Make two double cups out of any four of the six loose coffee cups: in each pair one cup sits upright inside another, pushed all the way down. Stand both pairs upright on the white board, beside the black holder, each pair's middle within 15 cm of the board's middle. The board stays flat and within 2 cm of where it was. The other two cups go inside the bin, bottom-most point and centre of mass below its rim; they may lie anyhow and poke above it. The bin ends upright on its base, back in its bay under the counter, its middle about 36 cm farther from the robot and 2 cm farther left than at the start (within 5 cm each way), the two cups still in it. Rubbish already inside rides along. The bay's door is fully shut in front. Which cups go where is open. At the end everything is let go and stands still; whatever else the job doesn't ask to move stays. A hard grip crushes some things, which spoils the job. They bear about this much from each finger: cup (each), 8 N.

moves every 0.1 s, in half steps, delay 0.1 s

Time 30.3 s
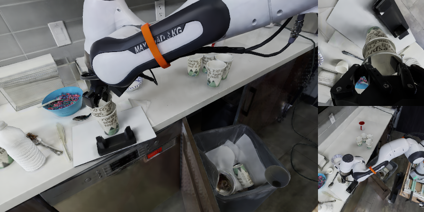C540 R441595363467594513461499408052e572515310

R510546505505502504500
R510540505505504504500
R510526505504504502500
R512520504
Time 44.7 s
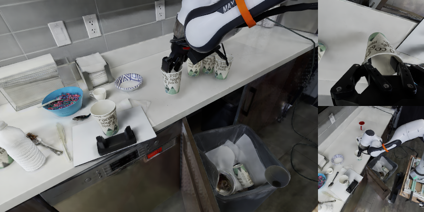C540 R503588400473592527430500429052e602492306

R343502414499472498500
R340502413499472498500
R357504424499474498500
R371504434499478498500
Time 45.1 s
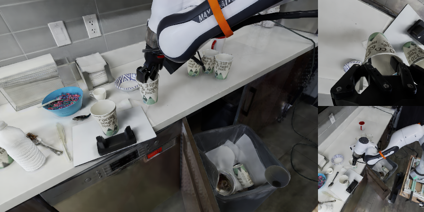C540 R480588385469592522442500419052e594496306

R402520456501484497500
R425536473501488497500
R453560490499492498500
R469578501
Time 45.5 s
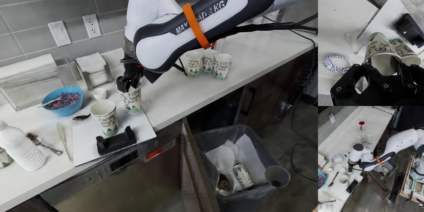C540 R465591377468593519449500414052e586501307

R482570505
R486556504
R491538501
R494526499
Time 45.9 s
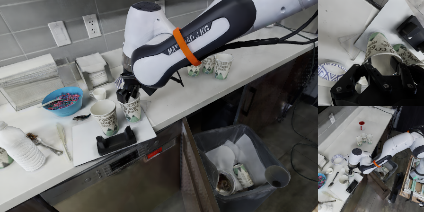C540 R464603376469594518450500414052e582506310

R497512499
R497506499
R499506498
R499506498
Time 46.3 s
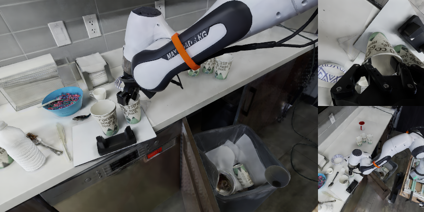C540 R463604377469593518450500414052e581507310

R499506498502498503487
R499506498502498503487
R501506497501498502490
R502502496
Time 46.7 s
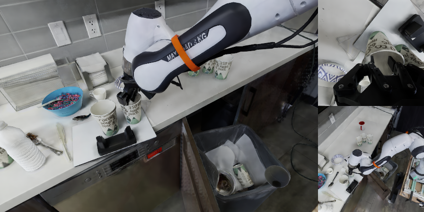C540 R463605377468593519450500413040e581507311

R502498496
R500500500
R500500500
hold
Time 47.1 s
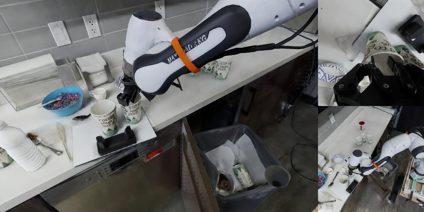C540 R463606377468593518450500413039e581507311

hold
hold
R498486501500500500485
R497470502500500500485
R497442502500500500487
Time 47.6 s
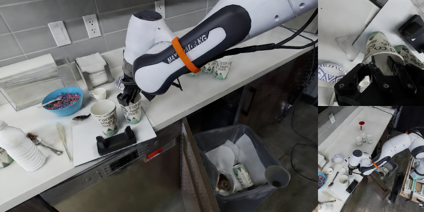C540 R463606377468593518450500413032e581507311

R498416504
R503400505
R512394507
R529414522497504495515
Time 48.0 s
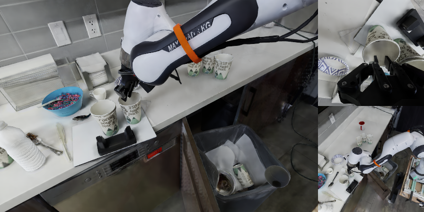C540 R461596378466592520450500413024e583505310

R542436535497508495515
R568466563497514495512
R587484586497518495500
R612496609495522496500
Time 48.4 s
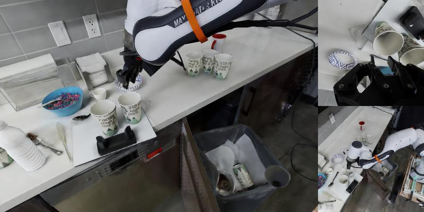C540 R467587385467592522446501416039e587502310

R627500618495524496500
R633498619493526497500
R632494617494526499500
R627492613494526502500
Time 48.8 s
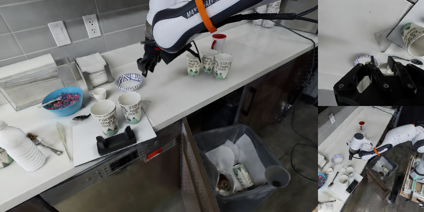C540 R484588406472592526436502424039e591501314

R624492613494524502500
R621492612494524502500
R620494615494524502500
R615494618494526502500
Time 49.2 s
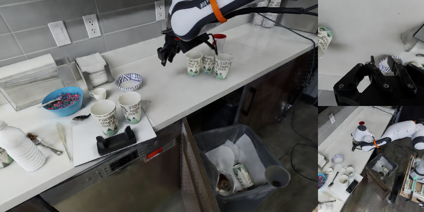C540 R505588426476592530425502433039e596501319

R610496624494526502500
R603498628494524502500
R600500631494524502500
R583504620495522503500
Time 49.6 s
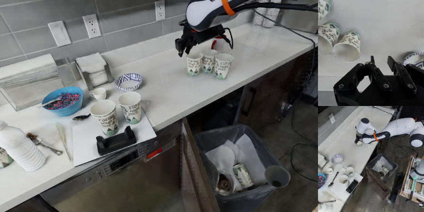C540 R525587445481592533417502445039e599503324

R569506605495518503500
R543522580495512503500
R524534558494508502500
R504542536494504502500
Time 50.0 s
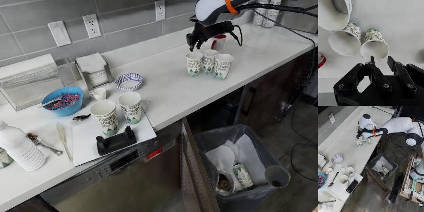C540 R539590460484592535411502454039e601508331

R493544522
R485528514
R483510511
R483496511
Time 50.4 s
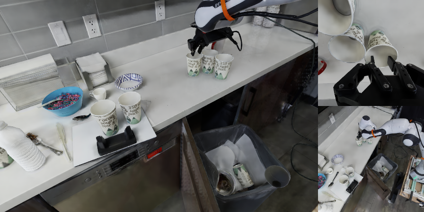C540 R541597462485593534410502455039e600512334

R485490510
R485490510
R487492509
R488494508
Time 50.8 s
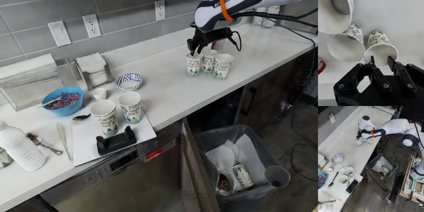C540 R540596463484593534410501455039e599513335

R492498503
R494502499
R498502497
hold
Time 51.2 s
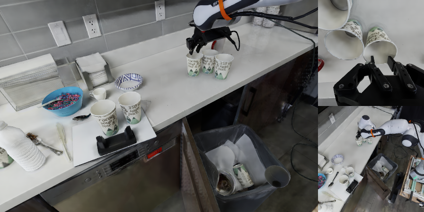C540 R539596464483593534411500455039e599514335

hold
R503498498
hold
hold
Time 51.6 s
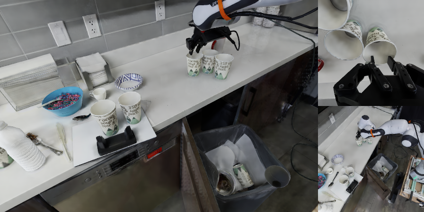C540 R539596464483593533411500455039e598514336

hold
R501514497
R501528497
R501542497
R502552499
R500540500
R499524503
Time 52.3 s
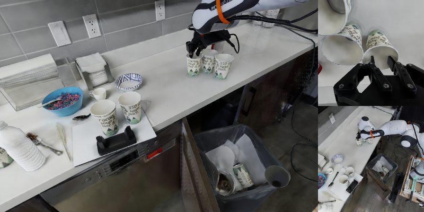C540 R539602463484594531411500455039e598516337

R498510501505500504513
R498502501505500504513
R498500501505500504511
hold
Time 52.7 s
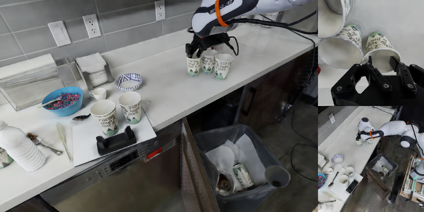C540 R539603464484593532411500455051e597516337

hold
R501502494
R500500493
R500496493
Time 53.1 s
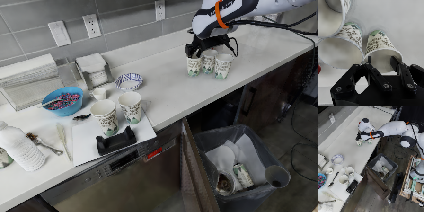C540 R539604464484593534411500455052e597516337

R500494493
R501492494
R501494497
R502506499
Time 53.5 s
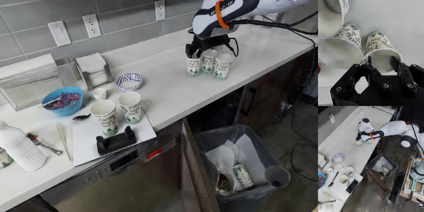C540 R539603464483593534411500455052e598516337

R502518499
R503528501
R502534503
R500534507
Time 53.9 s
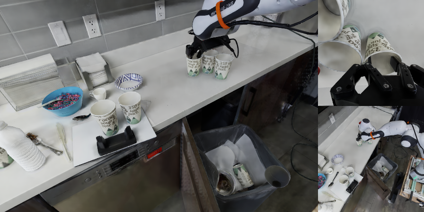C540 R539604463483593533411500455052e598515336

R499540506
R498538504
R498538504
R498536504
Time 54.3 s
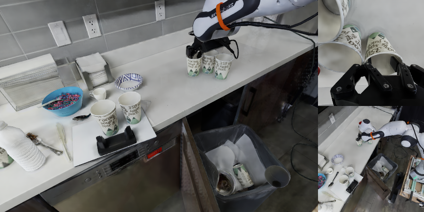C540 R539605463482592534411500455052e598515336

R498534504
R498522504
R498510504
R498480504
R498452504
R498424504
R499398503
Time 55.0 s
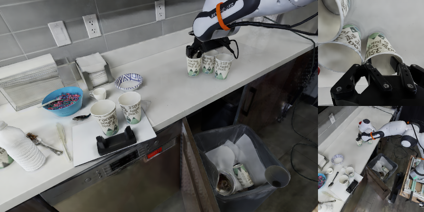C540 R539604463482592534411500455052e598515336

R501404504
R505420504
R506450506
R507474507
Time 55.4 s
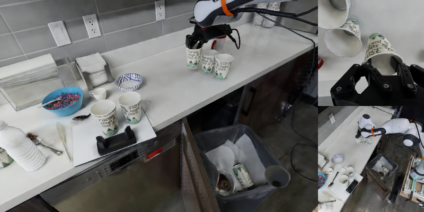C540 R538592463481592534411498454052e599511334

R508488509498502494500
R508492509498502494500
R507492510
R506490513
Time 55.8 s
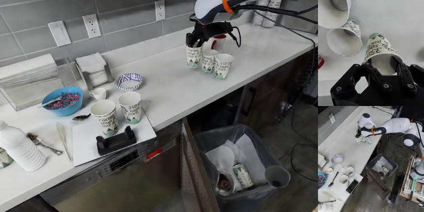C540 R538590462481592533411498454052e600511333

R503494512
R502500511
R500504507
R498506504
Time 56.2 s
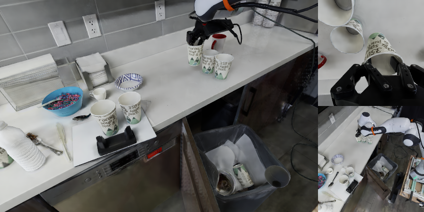C540 R539589463483593533411500454052e600511334

R497504502
hold
hold
R501496497
